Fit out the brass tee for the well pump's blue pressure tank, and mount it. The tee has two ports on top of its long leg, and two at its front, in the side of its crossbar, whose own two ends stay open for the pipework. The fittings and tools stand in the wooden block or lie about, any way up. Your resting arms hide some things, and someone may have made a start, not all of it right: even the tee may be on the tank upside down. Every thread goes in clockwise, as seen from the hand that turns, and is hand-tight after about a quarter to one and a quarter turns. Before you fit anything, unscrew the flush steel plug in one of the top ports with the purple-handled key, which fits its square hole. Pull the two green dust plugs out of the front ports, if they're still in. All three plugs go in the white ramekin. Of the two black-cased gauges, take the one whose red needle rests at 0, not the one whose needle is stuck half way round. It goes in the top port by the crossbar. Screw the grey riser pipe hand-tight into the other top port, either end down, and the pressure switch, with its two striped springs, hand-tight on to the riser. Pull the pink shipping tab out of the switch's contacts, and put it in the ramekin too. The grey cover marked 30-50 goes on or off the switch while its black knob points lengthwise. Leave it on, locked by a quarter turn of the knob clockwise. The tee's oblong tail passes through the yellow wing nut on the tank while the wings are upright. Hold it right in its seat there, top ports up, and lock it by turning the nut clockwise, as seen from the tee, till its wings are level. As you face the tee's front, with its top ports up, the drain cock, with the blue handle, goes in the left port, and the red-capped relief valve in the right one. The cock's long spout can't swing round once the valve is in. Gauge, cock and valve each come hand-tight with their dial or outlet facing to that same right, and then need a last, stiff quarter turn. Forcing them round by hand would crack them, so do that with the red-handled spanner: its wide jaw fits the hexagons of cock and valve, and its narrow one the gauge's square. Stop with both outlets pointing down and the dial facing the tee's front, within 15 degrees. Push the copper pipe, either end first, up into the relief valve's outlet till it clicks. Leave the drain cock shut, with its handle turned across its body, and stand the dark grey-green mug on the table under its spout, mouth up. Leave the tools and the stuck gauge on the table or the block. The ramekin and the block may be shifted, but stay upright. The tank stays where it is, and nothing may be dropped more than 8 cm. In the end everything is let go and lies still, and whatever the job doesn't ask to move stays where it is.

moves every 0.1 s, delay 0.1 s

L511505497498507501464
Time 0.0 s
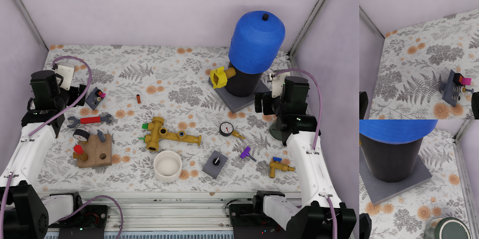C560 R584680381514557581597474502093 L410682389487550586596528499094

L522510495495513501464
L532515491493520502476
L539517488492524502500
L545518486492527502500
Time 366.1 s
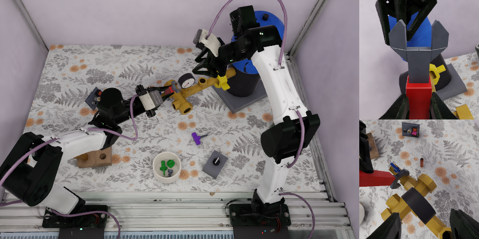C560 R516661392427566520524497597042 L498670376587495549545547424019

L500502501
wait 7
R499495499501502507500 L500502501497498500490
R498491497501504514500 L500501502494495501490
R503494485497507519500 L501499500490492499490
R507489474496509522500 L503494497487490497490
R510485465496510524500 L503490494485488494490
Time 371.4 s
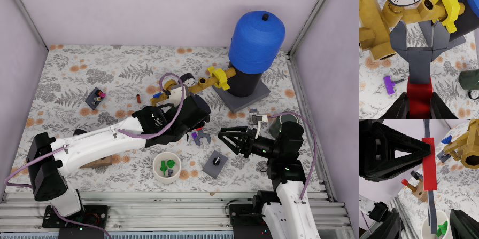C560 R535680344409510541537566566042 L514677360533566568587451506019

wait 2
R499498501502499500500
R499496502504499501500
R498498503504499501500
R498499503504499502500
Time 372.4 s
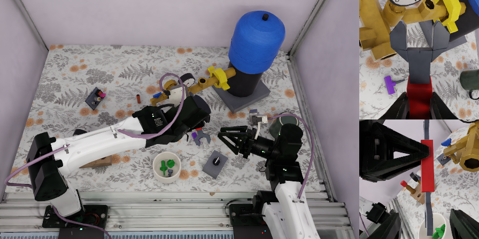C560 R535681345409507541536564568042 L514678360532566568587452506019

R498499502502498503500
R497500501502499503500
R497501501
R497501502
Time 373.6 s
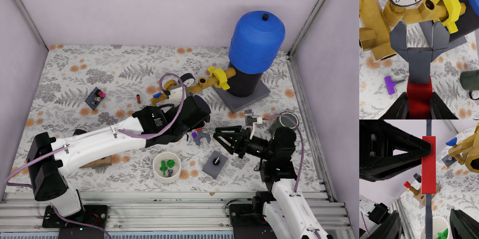C560 R531683346408503539531564570042 L514678360532566568587452506019

R484496515502504501500
R481497515501503501500
R480496514501503501500
R482493513502503501500
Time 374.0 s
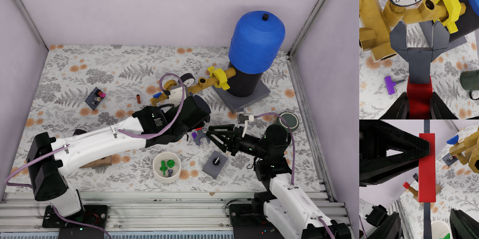C560 R526685348407504538531566569042 L514678360532566568587452506019

R485489513503504501500
R488486513504504502500
R489484513505504502500
R490482513506503502500
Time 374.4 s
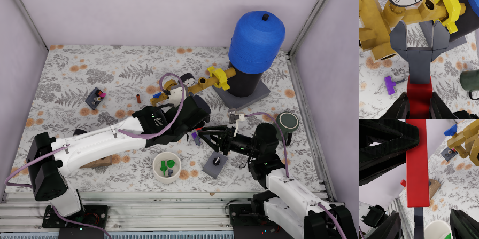C560 R521688349407507537532568566042 L514678360532566568587451506019

R491480512506503502500
R490480511506502503500
R489479510506501503500
R491480509506501503500
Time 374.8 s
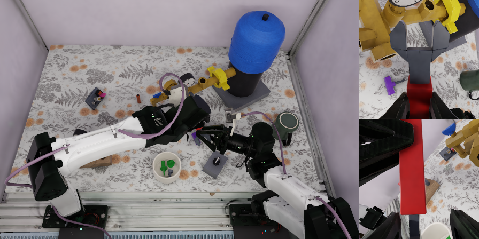C560 R519689350408508538533568565042 L514677360532566568587451506019

R494479509506502503500
R496477509507502503500
R496477508506502503500
R496478507506501503500
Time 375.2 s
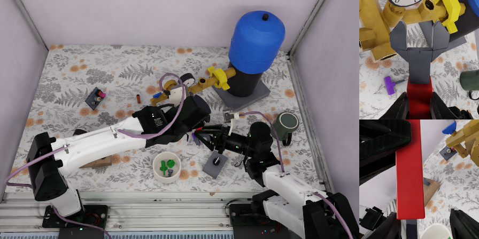C560 R518690350408508537533568565042 L514677360532566568587451506019

R496478507506501503500
R496480506505501502500
R498488504503501501500
R499496502501501501460
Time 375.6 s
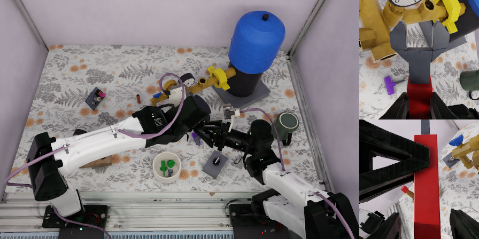C560 R517684352408504538531566568042 L514677360532566568587451506019

R501501501500501500460
R501502500499500500472
R500501498500499500482
R500501498500499500482
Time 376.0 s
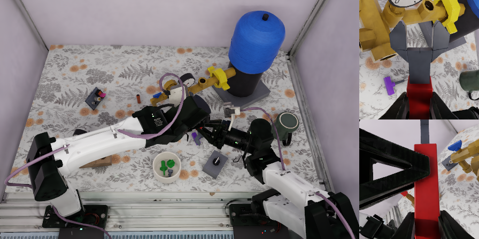C560 R517684353408504540533566568018 L514677360532566568587451506019

R500501498500499500482
R500501498
R500501498
R500501498
R500501498
hold
R500501498
R500501498
R500501498
hold
R500501498
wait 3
R500501498 L500501500500500500524
R500501498 L500501500500500500524
L500500500500500500522
R501501502
R501501505500503500490
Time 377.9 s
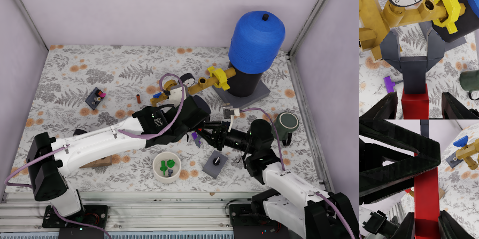C560 R517684351407504536530566569018 L514678360532566568587451506041

R501501505500504500490
R501501505499504500490
R502502505499503499490 L494498495499499502500
R501502504 L489496490498498503500
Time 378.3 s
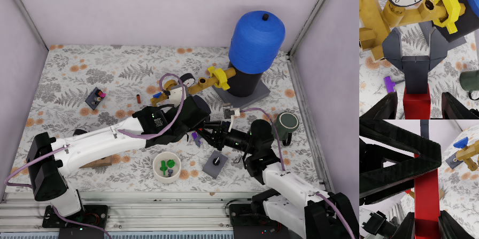C560 R517684351407503537530565569018 L514678360532566568587451506041

R500502500497500500490 L487489484499499503500
R499503498495498501490 L486481479
R500503498490497502490 L484475480
R502503499485495503490 L482474482501498501500
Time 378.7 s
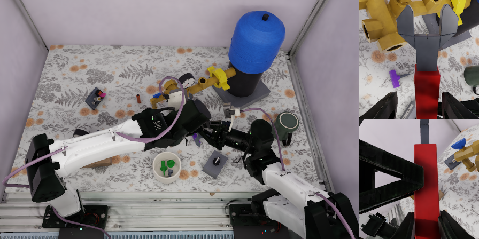C560 R517684351408503538531566568018 L513678356531568566589454506041

R504503502480494505490 L474472489501496502500
R504501504476492506490 L467471493500494503500
R503497504476491507490 L460467494500493503500
R502491504477490508490 L455462494501493503500
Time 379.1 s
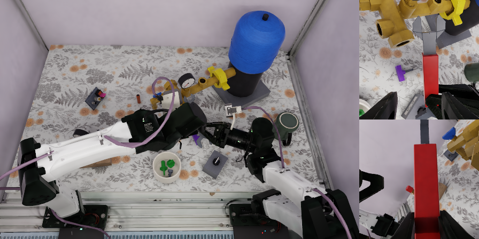C560 R519687353407507536527579555018 L507672351529569566589455508041

R501488502482490507490 L459465495501493503500
R502489502482490507490 L459464495501493503500
R502489502482491507490 L459466494501493503500
R502490503483491506490 L460469495501494503500
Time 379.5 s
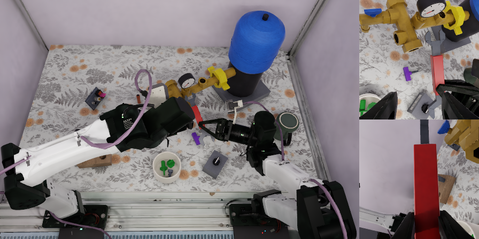C560 R520687354405508530520589540018 L499662349526569567589455511041

R502489504482491507490 L458466495501493502500
R503488504481491507490 L458461496502493500500
R503489503484491506490 L463466498502493500500
R504488505483491507490 L470466500503496499500
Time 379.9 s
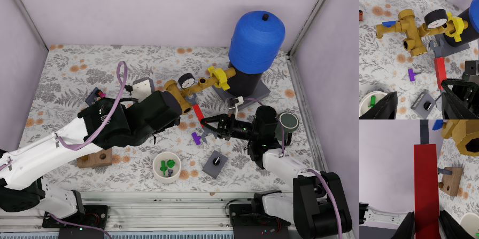C560 R522687356404508525514596523018 L490653347525568569588454514041

R504488507482491507490 L478466500503499498500
R504490510482492507490 L491477505503505501500
R504490512484493507490 L500490509502510504500
R502491511488493505490 L508508515500516510500
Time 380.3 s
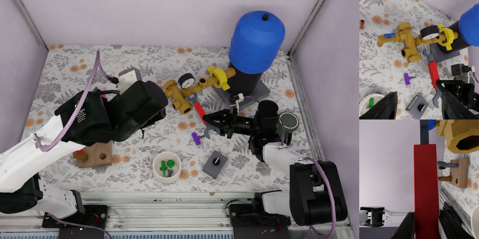C560 R523687359402507521508600504018 L486644347527565571586450513041

R501491510491494504490 L516516518500520512500
R500490506496494503490 L521523521499523514500
R499490503499495502490 L525528523499525515500
R500491501500496502490 L528530525498526515500
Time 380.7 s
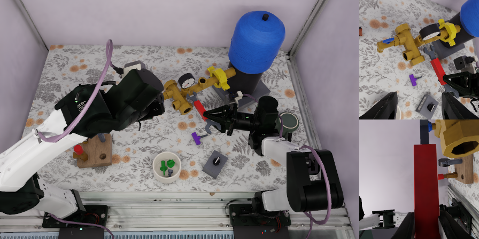C560 R524687361402505518504600494018 L487646352531568567591458501041

R500491501501496501490 L528531525498527515500
R500491501502496501490 L528529524498527515500
R500492501501496501490 L527528524498526514500
R500494502 L526526525498525513500
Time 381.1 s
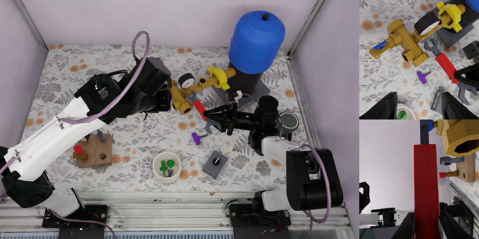C560 R523686361401505516504600494018 L492656360533575558594471483041

R500497501 L525519525499523510500
L520509520500518506500
L517505517500516504500
L515503514500514503500
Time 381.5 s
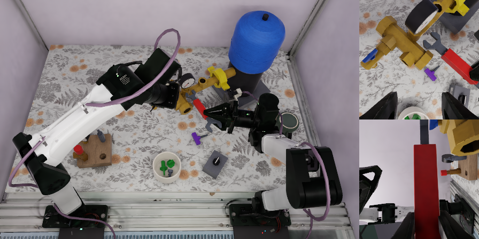C560 R523685361401504514503600494018 L497664367533580550593482468041

L514504514500513503500
L512506513500511503500
L509506509499509503500
L508504508499508502500
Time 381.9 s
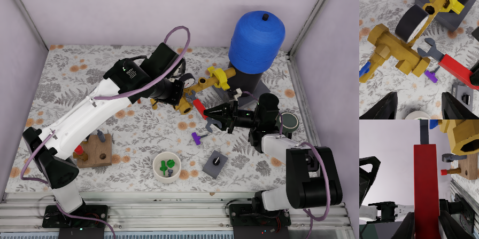C560 R523685361401504514503600494018 L500665370535581547590485459041

L507502508499507501500
L506503508499507502500
L506505509498507502500
L506506509498507503500
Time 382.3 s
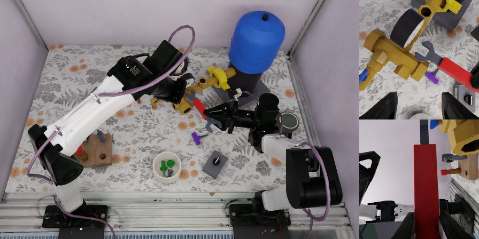C560 R523685361401504514503600494018 L502666372536581545588486455041

L505505506498505502500
L503504503498504501500
L501502501498503501500
L501501501498503500500
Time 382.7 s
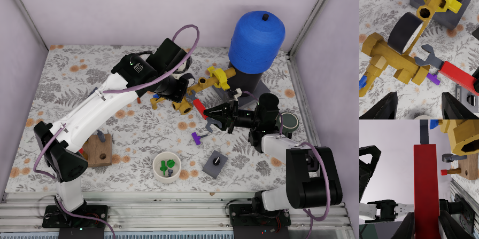C560 R523685361401504514503600494018 L503667374536582544587488452041

L501501501498503500500
hold
L501501502
L501502501
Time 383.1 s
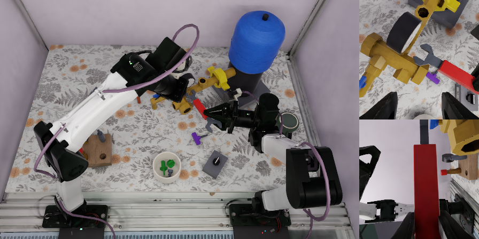C560 R523685361401504514503600494018 L503667374537582543586487451041

L501502500
hold
hold
hold
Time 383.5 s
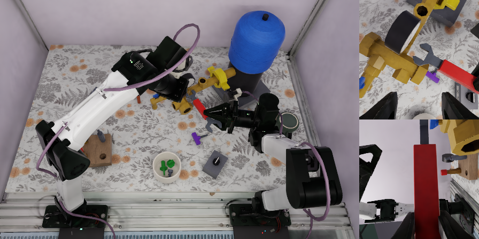C560 R523685361401504514503600494018 L504667374537583541586487450041

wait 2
R500499501503501500490
R499498501505501500490
R498500502505501501490
R498503501505501501490
R498507501503501501490
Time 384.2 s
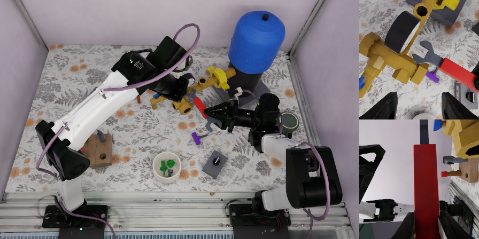C560 R523684362401503515503600498018 L504667374537583541586487450041

R499509499
R499511498500502501490
R498514497
R497515498497501500490
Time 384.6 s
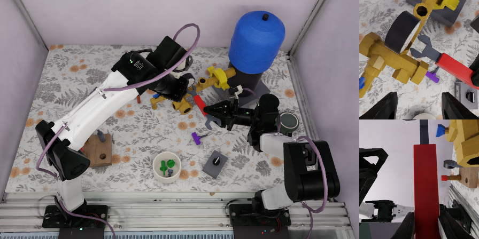C560 R523684364401501516502600503018 L504667374537583541586487450041

R496514499496501500490
R495511499496500500490
R495509500497500500490
R494508499
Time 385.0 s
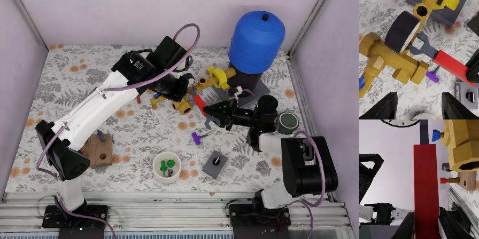C560 R523686366402501518501600501018 L504667374537583541586487450041

R494506498
R494504497
R495503497
R496503497
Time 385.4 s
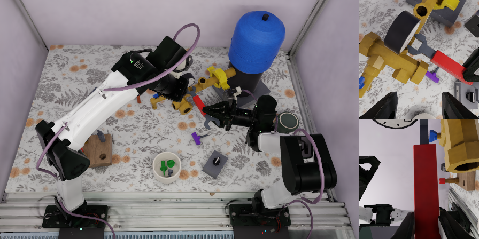C560 R523687366402501517501600500018 L504667374537583541586487450041

R496503498
R498503498
R499503499
R500502498
